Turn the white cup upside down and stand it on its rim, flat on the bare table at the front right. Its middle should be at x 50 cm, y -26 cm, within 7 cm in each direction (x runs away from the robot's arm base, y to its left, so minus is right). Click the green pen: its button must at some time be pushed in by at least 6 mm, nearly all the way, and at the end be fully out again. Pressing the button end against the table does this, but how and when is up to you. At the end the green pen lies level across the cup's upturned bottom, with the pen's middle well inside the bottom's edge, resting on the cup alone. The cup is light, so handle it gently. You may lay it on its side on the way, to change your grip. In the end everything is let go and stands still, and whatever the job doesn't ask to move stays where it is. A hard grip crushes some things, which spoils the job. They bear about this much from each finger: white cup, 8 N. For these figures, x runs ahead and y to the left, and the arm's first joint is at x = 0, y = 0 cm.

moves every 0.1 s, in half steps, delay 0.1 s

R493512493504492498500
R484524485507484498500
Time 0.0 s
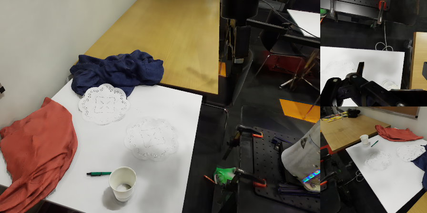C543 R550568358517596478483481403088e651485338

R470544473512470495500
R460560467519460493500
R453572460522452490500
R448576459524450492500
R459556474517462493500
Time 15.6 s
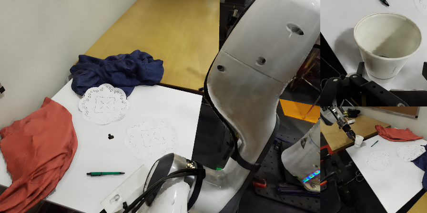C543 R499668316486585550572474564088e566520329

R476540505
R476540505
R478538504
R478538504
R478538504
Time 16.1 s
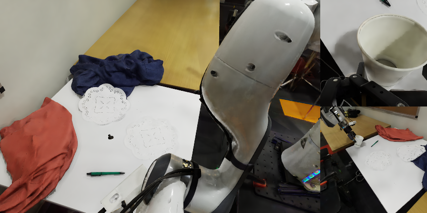C543 R498672318486585550572474564088e565522329

R479536503
R479532500
R481528497
R481524497
R483522495
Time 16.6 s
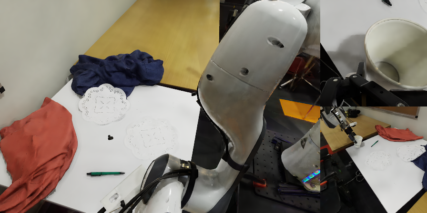C543 R498674319486585550572474564088e564524330

R483522495
R483522495
R486520495
R490516496
R494508497
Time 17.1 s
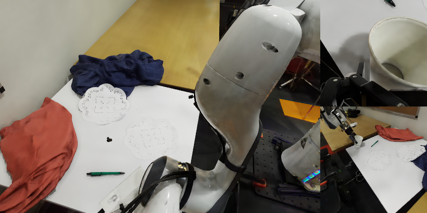C543 R496676319485585550572475565088e563526330

hold
hold
R503494500
R503494503
R503496503
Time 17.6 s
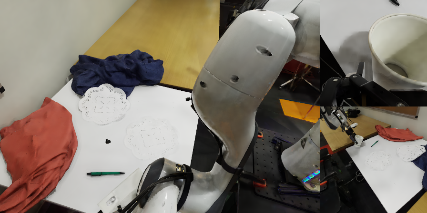C543 R495677318485585550572475565088e562528330

R503496503
R504496501
R504496501
R504496501
R503496503
R504496504
R504496504501500499487
R504496504501500499487
R503496503501500499489
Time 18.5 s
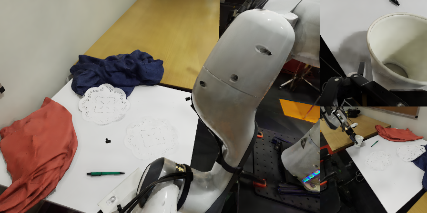C543 R495677318485585550572475565081e562528330

R503496503
R503496503
R503496503
R503496503
R501496501
hold
